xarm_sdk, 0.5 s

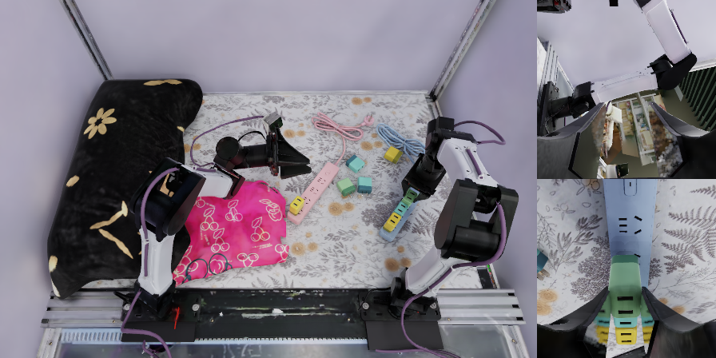R 290 -376 87, 13 -11 -99, -63 -77 1, 27. L 293 -64 246, -1 -98 18, -7 18 98, 43. Camera -178 19 964, 51 1 -86, 0 -100 -1
right.set_servo_cartesian([290.1, -376.3, 87.0, 179.6, -9.9, -39.3])
right.set_gripper_position(259)
left.set_servo_cartesian([293.1, -63.8, 245.5, 79.8, -3.9, 0.3])
left.set_gripper_position(422)

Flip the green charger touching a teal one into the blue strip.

right.set_servo_cartesian([281.1, -373.9, 62.2, 178.1, -6.9, -39.1])
right.set_gripper_position(117)
left.set_servo_cartesian([292.9, -63.8, 245.7, 79.9, -3.9, 0.4])
left.set_gripper_position(431)
